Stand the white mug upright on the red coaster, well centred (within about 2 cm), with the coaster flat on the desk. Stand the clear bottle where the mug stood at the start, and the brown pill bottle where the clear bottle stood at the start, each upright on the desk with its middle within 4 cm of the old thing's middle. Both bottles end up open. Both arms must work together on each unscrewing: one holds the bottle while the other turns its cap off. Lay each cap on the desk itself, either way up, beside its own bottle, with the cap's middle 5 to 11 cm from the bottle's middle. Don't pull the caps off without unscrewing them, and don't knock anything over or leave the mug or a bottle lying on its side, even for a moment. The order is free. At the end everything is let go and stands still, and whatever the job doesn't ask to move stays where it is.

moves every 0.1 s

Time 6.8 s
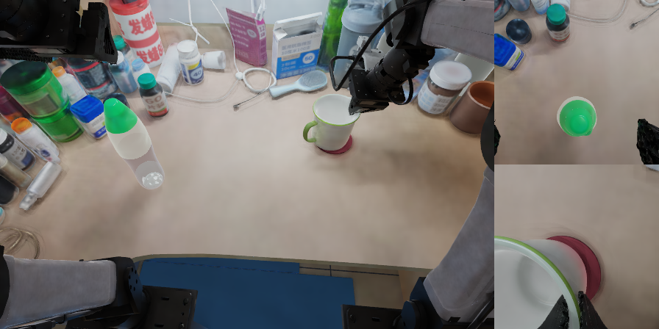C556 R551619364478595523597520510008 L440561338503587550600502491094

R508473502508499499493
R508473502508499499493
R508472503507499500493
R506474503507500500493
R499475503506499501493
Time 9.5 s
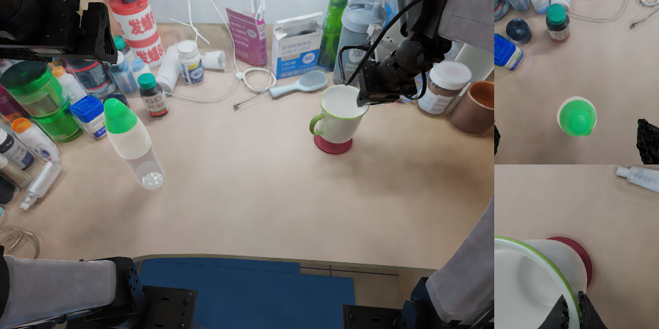C556 R554613363478593529597519512008 L440561338503587550600502491094

R502517500
R502517500
R502514501
R502514501
R502514502
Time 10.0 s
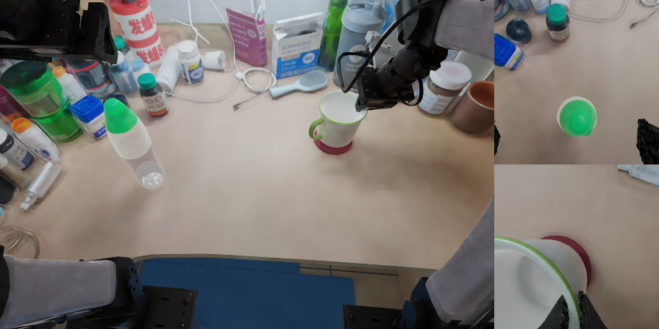C556 R554616363478593529597519512008 L440561338503587550600502491094

R502514501
R502513501
R502511501
R502510501
R502510500
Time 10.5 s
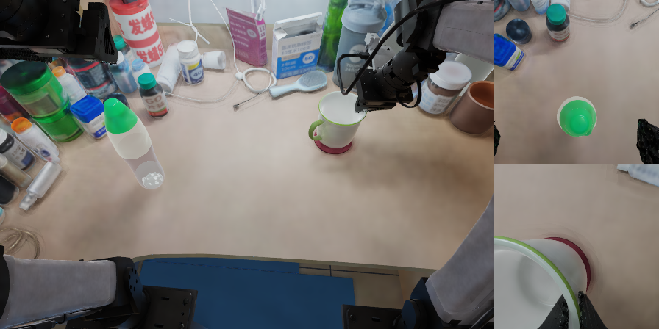C556 R554617363478593530598519512008 L440561338503587550600502491094

R502509500
R501508500
R501505500
R501502500
hold
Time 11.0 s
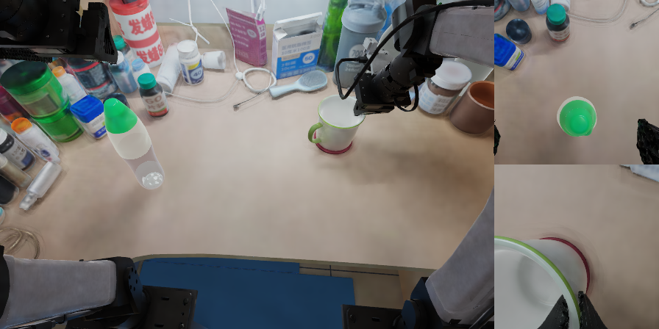C556 R554619363478593529598519512008 L440561338503587550600502491094

hold
hold
R500499500500500500527
R500499500500500500527
R501500499500500499520
R502501497
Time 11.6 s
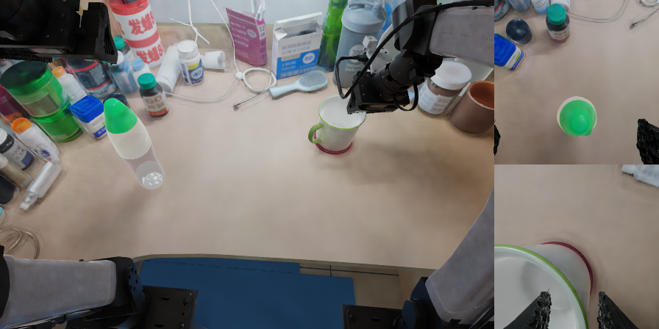C556 R553619364477592531597520513034 L440561338503587550600502491094

R503501496
R503501496
R505496494499501498521
R506490493499501498521
R508474488499501498540
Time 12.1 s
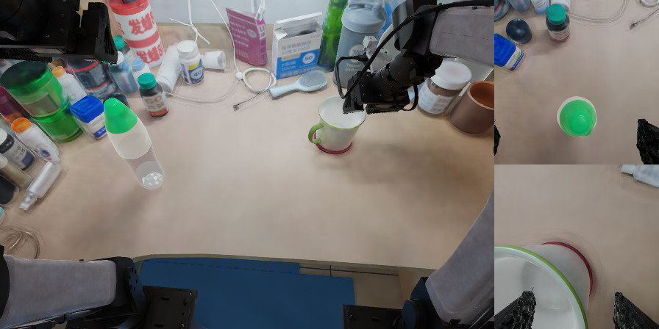C556 R554619364477592531597520512061 L440561338503587550600502491094

R510459484499501498536
R511439482500500498525
R510426483501499498508
R495437479504496500500
R480455472505493502500
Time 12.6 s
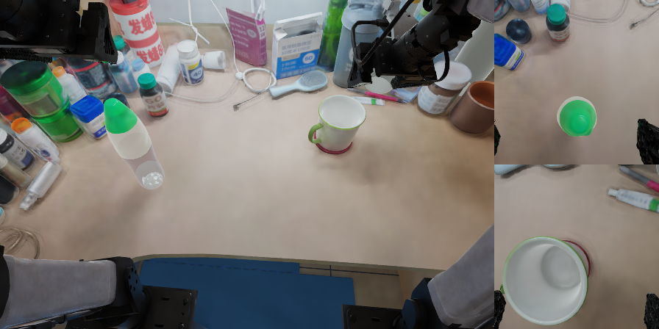C556 R555598362478590537597519513093 L440561338503587550600502491094

R466479467505490504500
R455494470507487506500
R455500478509487507500
R456497488514488507500
R456491494518489508500
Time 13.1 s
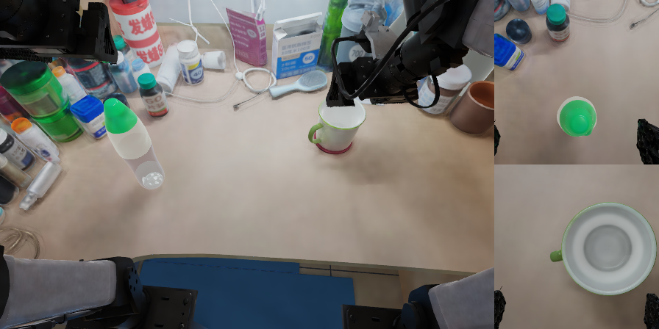C556 R541598350468587538593522528093 L440561338503587550600502491094

R456488497518490508500
R455486498519490509500
R454486499520491509500
R457488497519491509500
R455486497519492510500
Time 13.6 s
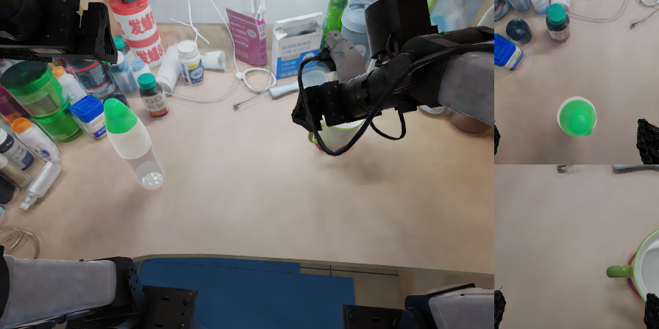C556 R524600344456577546586523545093 L440561338503587550600502491094

R455484498520492510500
R456484498520492510500
R456483498520493510500
R456482499521494511500
R457481500521494511500
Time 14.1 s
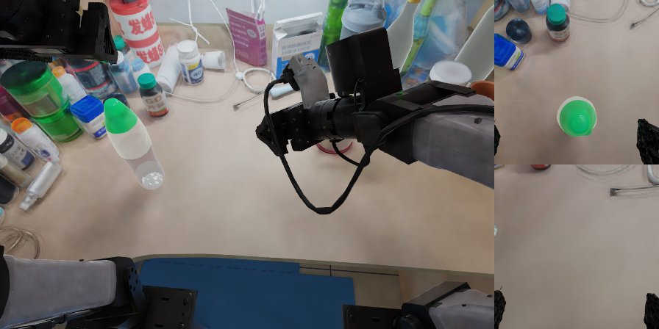C556 R507601338442565550577522560093 L440561338503587550600502491094

R458480500522495511500
R458478501523496512500
R458478501522496512500
R457478500522497512500
R456479501522497512500
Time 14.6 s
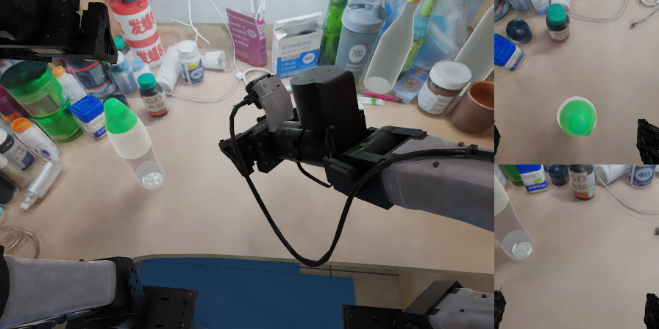C556 R490599333430548554567516572093 L440561338503587550600502491094

R458485500520497512500
R458487499519498512500
R458485499520498513500
R457482498520498514500
R461481498519499514500
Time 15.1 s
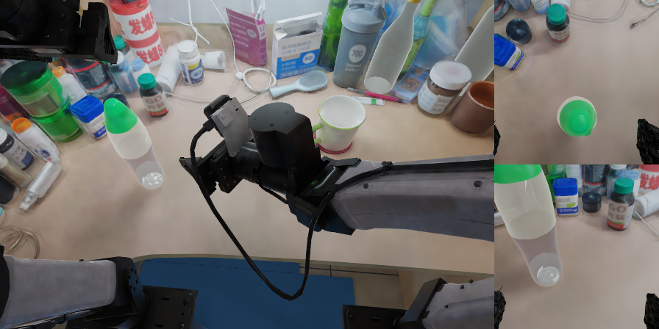C556 R472601329422532553558509581093 L440561338503587550600502491094

R466480499518500514500
R472480499516500513500
R477480501515501511500
R482480502514501510500
R485481502512501508500
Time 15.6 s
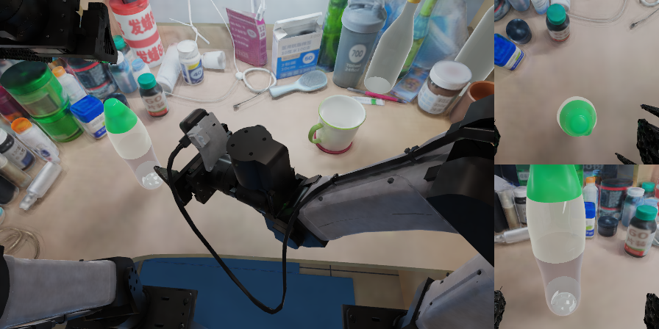C556 R463601326418519553555505583093 L440561338503587550600502491094

R487481503511501508500
R487482503510501507500
R486483503509501507500
R486483502509501507500
R486482503509501507500
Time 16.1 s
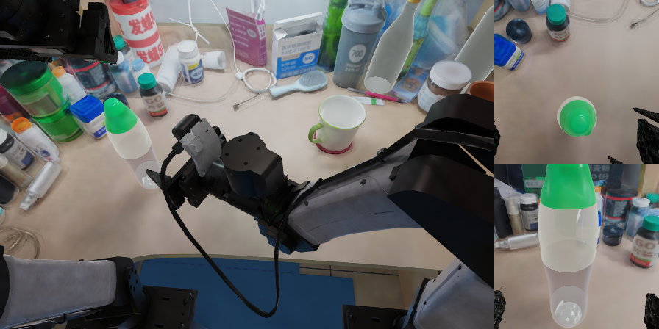C556 R459601325416514553553502584093 L440561338503587550600502491094

R487482503509501506500
R490483504508502506500
R492483504507502505500
R494485505506502505500
R495486505505502504500
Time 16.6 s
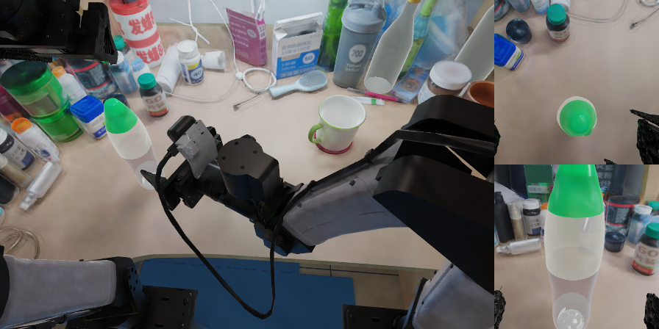C556 R458600325416511553553501585093 L440561338503587550600502491094

R495486505505502504500
R495486505505502504500
R495488504504502504500
R497493502503501502500
R499498501
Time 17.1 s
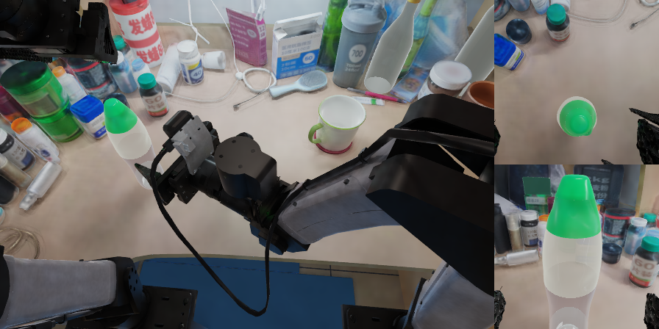C556 R456597326416506554554499584093 L440561338503587550600502491094

hold
hold
hold
hold
R493504504 L500500500501520511500
R485507508 L500500500502539522500
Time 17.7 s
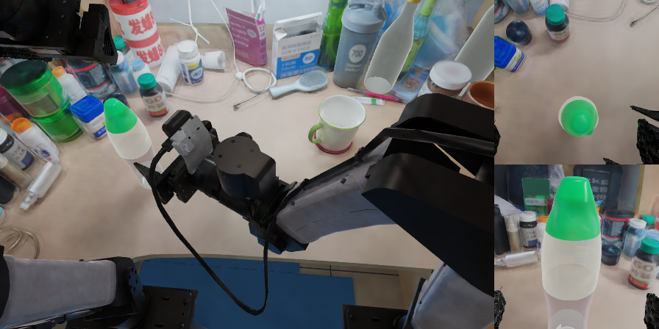C556 R455597327416506555555499584093 L440562338503587550598506484094

R474510515 L500500500502556532500
R468510519 L501500500503564537500
R467508520 L500500500503568539500
R470507519 L500500500503570540500
R478509514 L501501493500551530490
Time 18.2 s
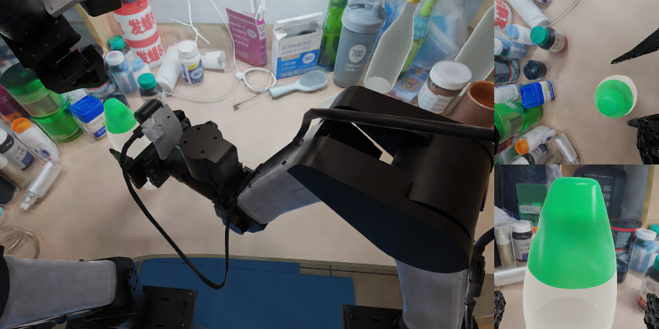C556 R442597335416501555555499584093 L439562337504587549553540425092

R485512509497500497500 L503502486497530519490
R493516504496500495500 L506505471492512510473
R497517502496500495500 L508507457487501505478
R499516500496500495500 L505506461489498503489
R499516500496500495500 L503506463489495501490
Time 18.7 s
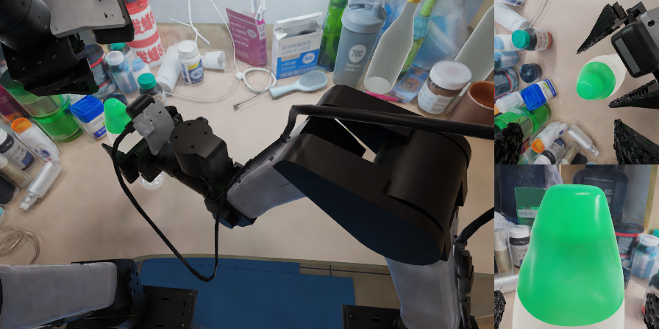C556 R440597337416500555555499584093 L442563330502590543535540415061

R500515500496500495500 L501506467490494500490
R499515500496500495500 L501505473491495500495
R500513500497500496500 L501504479494496500500
R500509500497500497460 L500502484496497500500
R500505499498500498460 L500501487497498500500
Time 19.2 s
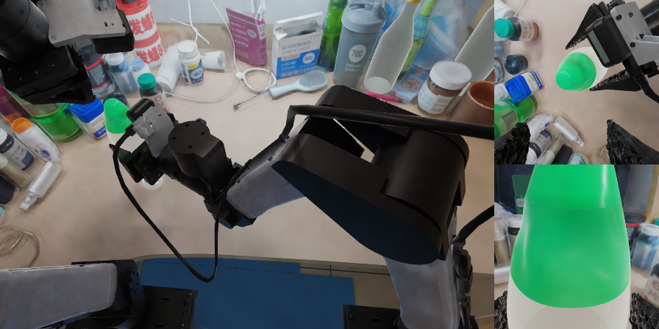C556 R440601337416505555555499584068 L442564326500592538538535415054

R500501499499500499460 L500502488497499500500
R500501499499500500460 L500502489497499500500
R500501499499500500460 L501501490
R500501499499500500460 L501502492
R500493499 L501503494
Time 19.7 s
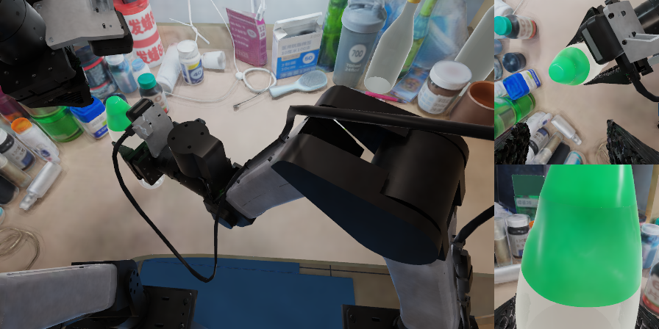C556 R440601337417505555555499584061 L442563324500593538539535415054

R501486499 L500503495497500500500
R501476499501500500490 L500503496497500500500
R502467499 L500503496
R502462498503499501490 L500503496
R502463499511499503490 L500503496
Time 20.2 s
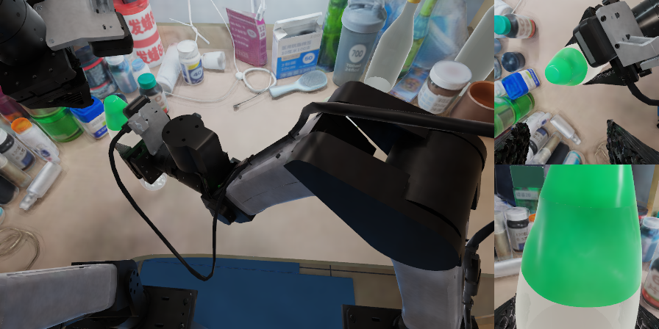C556 R440601337417512555555498584061 L442563324499593538539535415054

R501464499519499505490 L500502496
R500467500525499507490 L500507497
R500469500527499509490 L500511499
R501475499527499509490 L500513500
R502478498521499508490 L500506503
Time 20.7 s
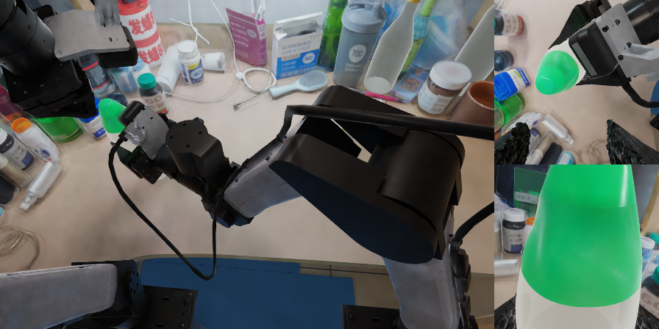C556 R439600337417503555554482583061 L442568322500595532539530413054

R504474498518499509490 L500502506503500500500
R505474498516499509490 L500501508505500500500
R505477498515499509490 L500502510505500500500
R505481498515499508490 L500502513506500500500
R505481497513499508490 L499499515508500500500
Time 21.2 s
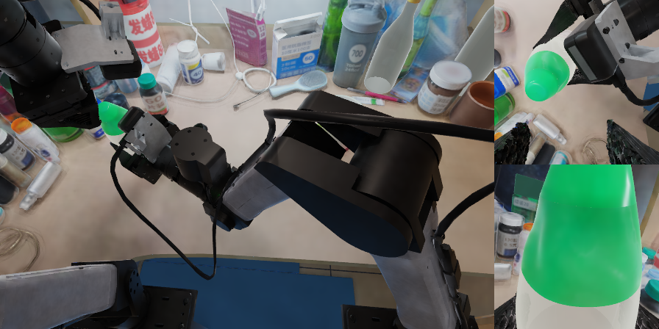C556 R438600338416497555554475580060 L442571321500596527539525412054

R505479497511499508490 L499496516509500500500
R505476497509499508490 L499492518510500500500
R506476497509499508490 L499491519511500500500
R506477497508499507490 L499491519511500500500
R506478497508499507490 L499491519511500500500
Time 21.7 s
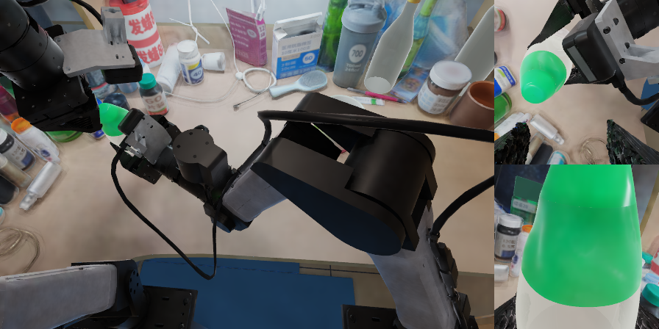C556 R439599337417494555554472579060 L442572320500596527539525412054

R505480497507499507490 L500492519510500500500
R504481497506499507490 L500493517509500500500
R503483498505499506490 L500495514507500500500
R502488499503500504490 L500496511505500500500
R502493500 L500497506503500500500
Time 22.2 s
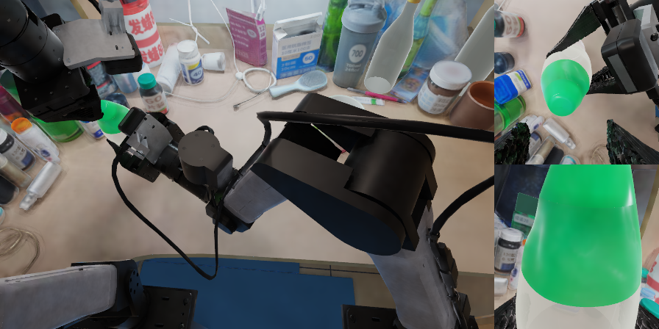C556 R439595336416487553554471579060 L442570324500594535539532414054

R501497501 L500499503
R501498501
hold
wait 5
L500505501
L500510503
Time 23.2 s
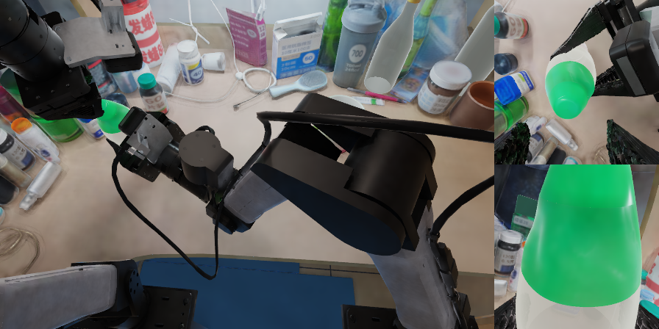C556 R439594336416486553554471579060 L442571325500594535539532414054

L499513504
L499512506
L499509507
L500508507
L499507506
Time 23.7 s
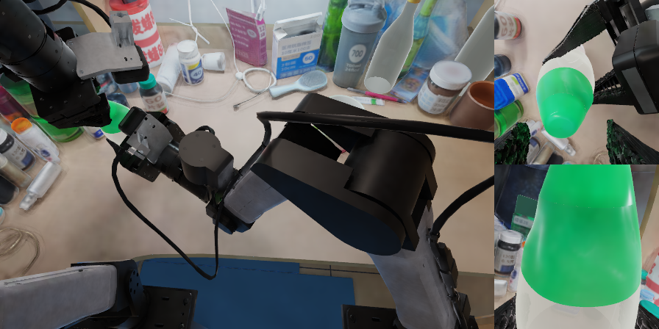C556 R439594336416486553554471579061 L442576326500594534539531413054

L499507506
L499506506
L499505505
L499503504
R500498500 L499501503
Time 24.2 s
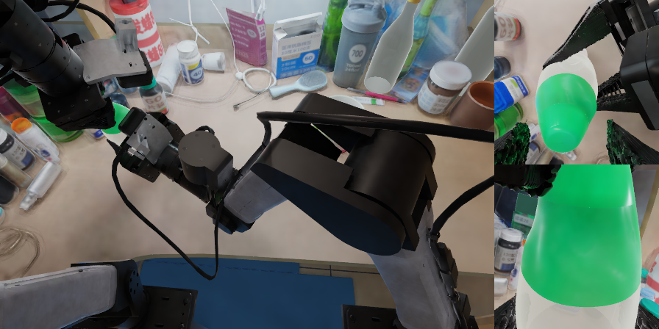C556 R439595336416487553554471579061 L442578327500594534539532413054

R501498501
R500498501
R500498500
hold
hold
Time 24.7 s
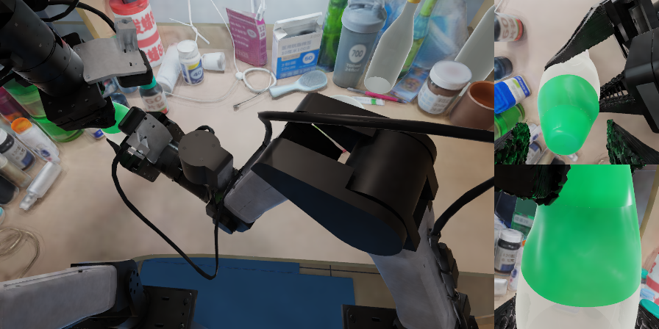C556 R439595336416487553554471579061 L442578328500594535539532414054

hold
hold
hold
hold
L501500500500501500460
L501500500500501500460
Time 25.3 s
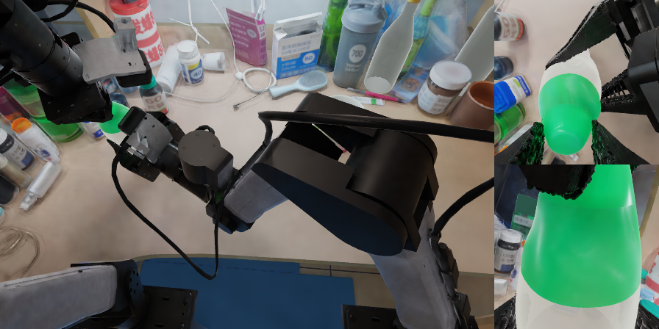C556 R439594336416487553554471579061 L442578328499594535539533414034

L501500499500500500466
L501500499500500500468
L501500499500500500468
L501500499500500500468
L501500499500478492490
L501500499500456483490
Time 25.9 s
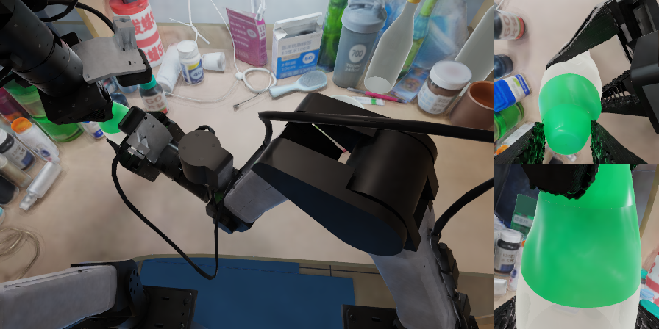C556 R439594336416487553554471579061 L442578328499593536546532417033

L500500499500437476490
L500500499501426472490
L501499499501421470490
L501499499501419469490
L500498499501419469490
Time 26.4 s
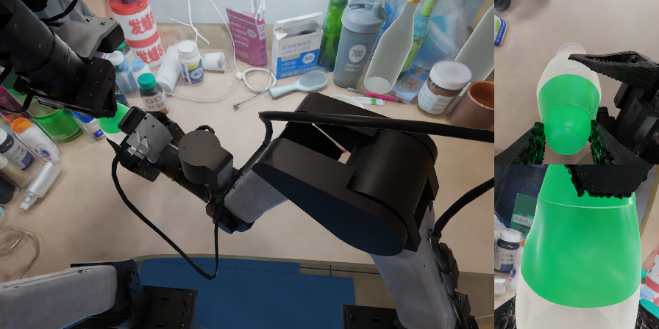C556 R439594336416487553554470578061 L443578328498593536598509483033

L500498499501418469490
L500498499501418468490
L500497498501418468490
L500497498501418468490
R500497499 L500498499500418468490
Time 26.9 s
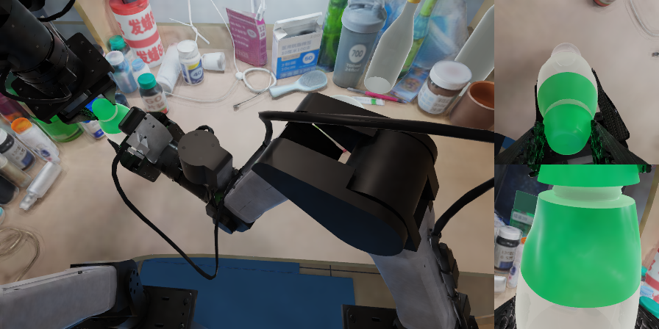C556 R439595337417488554555470578061 L443577330497593536567475570033

R500497499 L500498499500418468490
R500497499 L500498498500418468490
R500497499 L500489495499440476490
R500496499 L501479491499462485490
R500497499 L500471488499480492490
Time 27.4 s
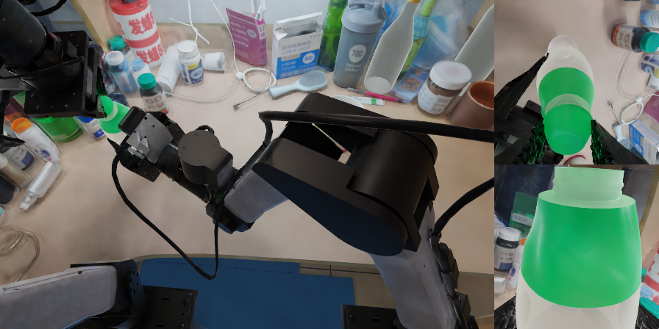C556 R439595336417487554555470578060 L443573329498593537495463593033

L500469487498489496490
L500482488495493498490
L499493491494495499490
L499501493494497499490
L499501495495498500490
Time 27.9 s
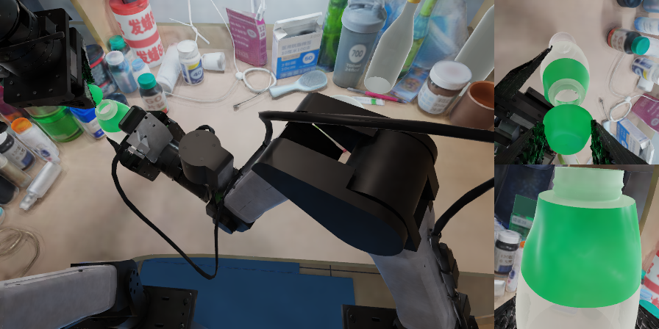C556 R439594336417486554555471578060 L443567327498593536488464592033

L499499497497498500490
L499499498497498500490
L499499499
hold
hold
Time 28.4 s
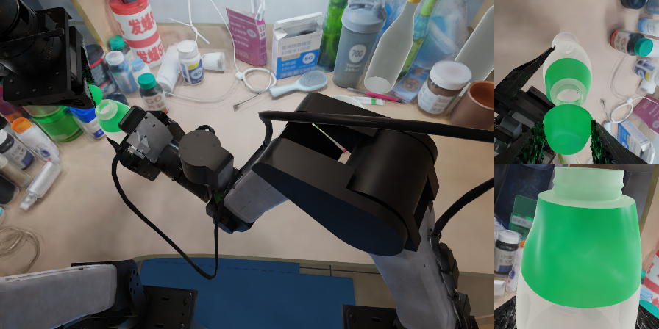C556 R439594336417486554555471578060 L443567327498594534486466593033

hold
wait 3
R508499504499501500490
R517497507498503500490
R530493513496506500490
R540488516495509500490
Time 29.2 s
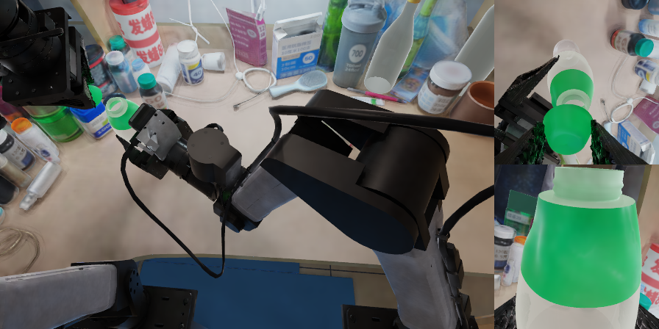C556 R445594339418488556557472577060 L443567327498594534486466593033

R543484518495510501490
R530490513495508500490
R530500514493508498490 L504502504499501500490
R533508516491509496490 L509506508499502500490
R542510520490511496490 L513508512498503500490
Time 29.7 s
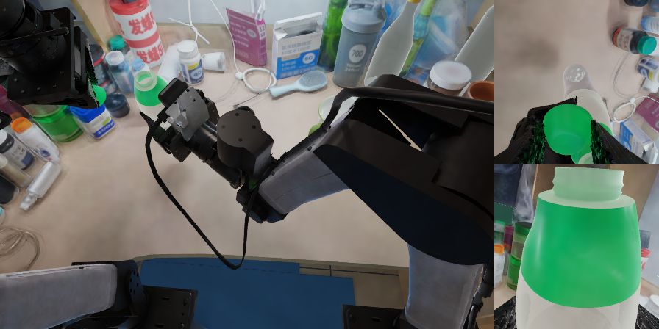C556 R458586343424486563565477573060 L444568327499595532488468594033

R534507518492510497490 L510507510
R534507517492510497490 L515511517499502501490
R535511516491510497490 L521514524499503501490
R543514518489512497490 L528518531498505501490
R535513516491510497490 L519515526
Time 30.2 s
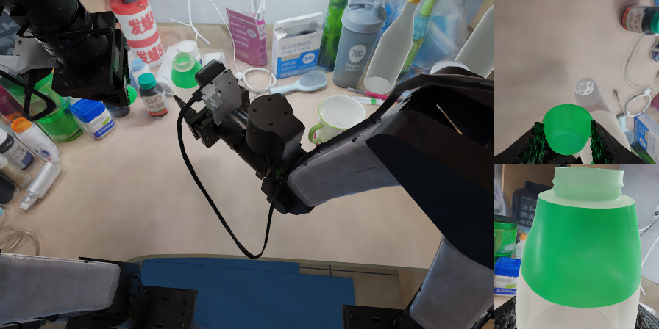C556 R472585350432489572573481566060 L453573333501597526494474596033

R535512516491510498490 L519515526500502501490
R536514516491510498490 L521514527501502500490
R544515518490512498490 L527518531499504500490
R535514514491510498490 L521514526
R534513513491510499490 L520516526501503500490
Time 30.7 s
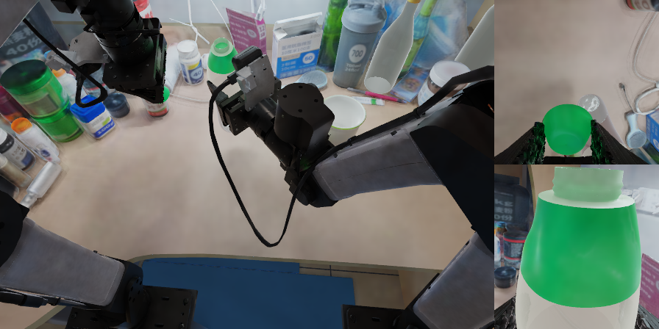C556 R485584356440492580580486558060 L461580342501598521500479598033

R536515514491510499490 L521517524501504500490
R544517517490512499490 L525524527500506501490
R536516514491510499490 L520520523500504501490
R534517512491509499490 L519522524500504500490
R535520512490509499490 L520523524500505500490
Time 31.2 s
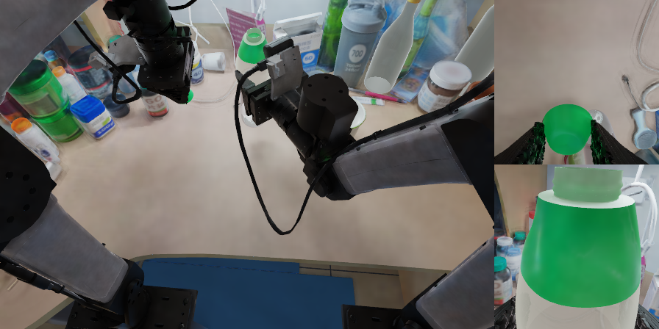C556 R498585362450496587586491549060 L469588349502598518506482598033

R542523515490511500490 L524528526499506500490
R533521512491509500490 L521522521500506500490
R529522510491508500490 L522522522500506500490
R528524509491507500490 L523522522500507500490
R535528512491509500490 L527528526498508500490
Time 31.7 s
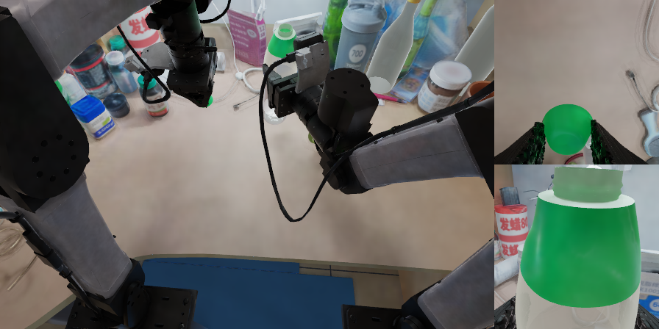C556 R512587367461498592592496539060 L476599356501599513511486598033

R528527509491507499490 L521524519499507500490
R517530505492504499490 L521524519498507500490
R508533502492502499490 L523524519498508500490
R507537502492502498490 L528530523497509500490
R506534502493501498490 L522527516497508500490
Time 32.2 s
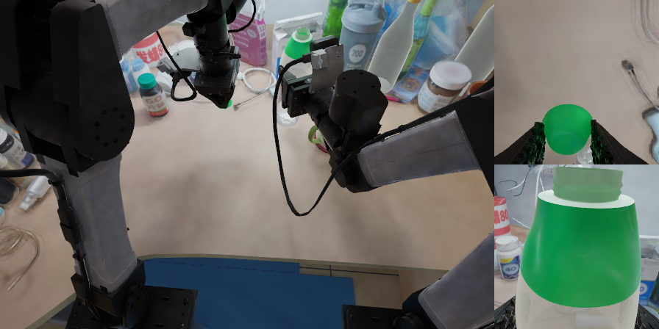C556 R518592370466502594594498534060 L484609364500600510518491598033

R504529501495501499490 L521527515497508500490
R502525500497501499490 L523525517497509500490
R501525500 L528530521497510500490
R502523500497500499490 L523527512496508500490
R502521499497500499490 L521530509495508500490
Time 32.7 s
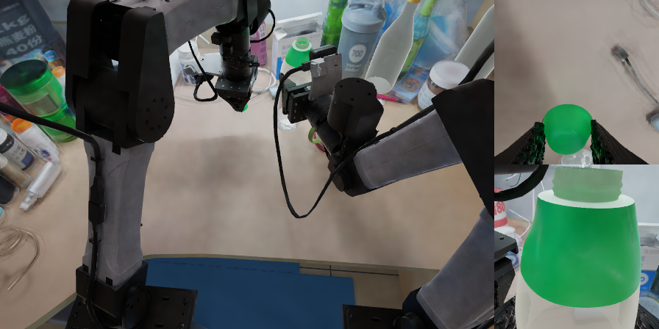C556 R518596370466503594594499534060 L492619372499600507526494596033

R502518499 L521527512495508500490
R502519500497501499490 L523528515495508500490
R502520500496501498490 L518529506493508502490
R502520500496501498490 L512529495492507502490
R502519499496501498490 L507525491493506502490
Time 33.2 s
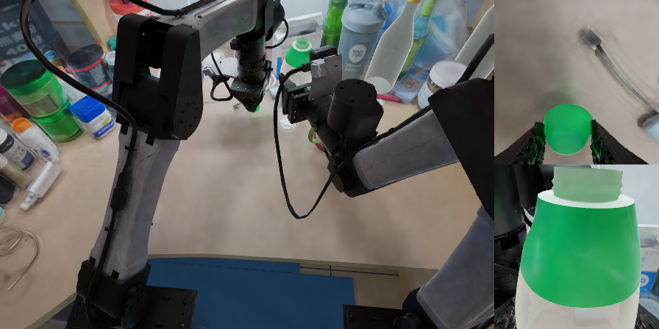C556 R518596370466502594594499534060 L499628379499600506531495595033

R502519499496501498490 L505522492494504501490
R502517499496501498490 L505521494495504501490
R502510500 L506521495495504500490
R501503500 L506518496496504500490
R501502500 L506516497497503499490
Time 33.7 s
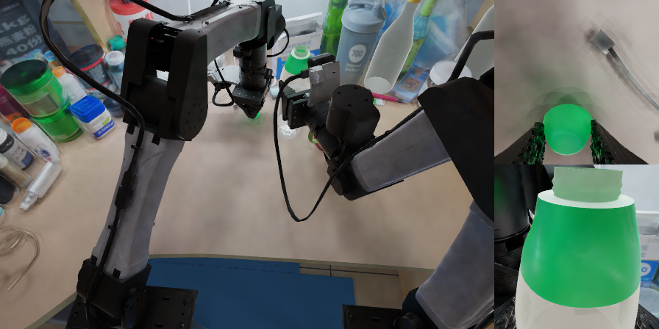C556 R519600369466506594594499534060 L499632378497600503533498594033

R501502500 L506516497497503499490
L506517497498503499490
L506519496497503499490
R501502500 L505517495497503499490
L504517493496503500490
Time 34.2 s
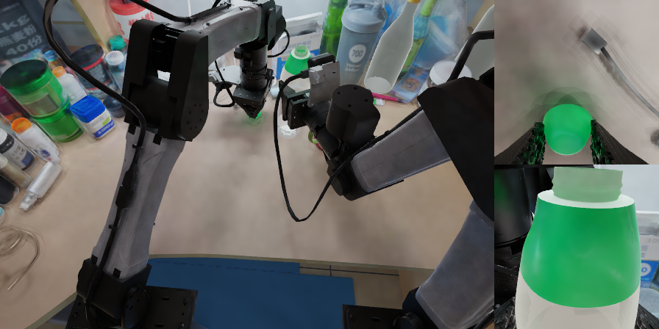C556 R519600369466506594594499534060 L499633379498600504533496594033

L504517492496503500490
L503517491496503500490
R501502500 L503516491496503500490
L503516490495503500490
L503513492496502500490
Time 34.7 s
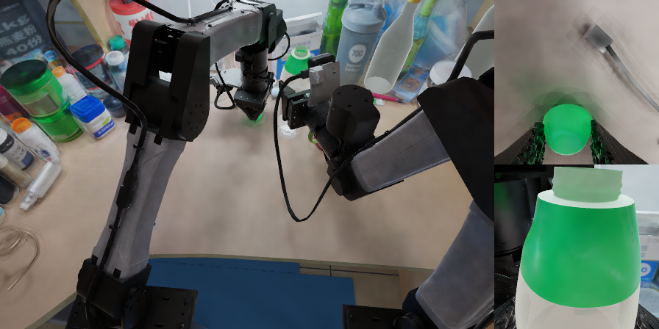C556 R519600369466506594594499534060 L500635378498600503534498594033

L502510494497501500490
L500506496
L500502499
hold
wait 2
R500502500500500500534 L500501499499500500520
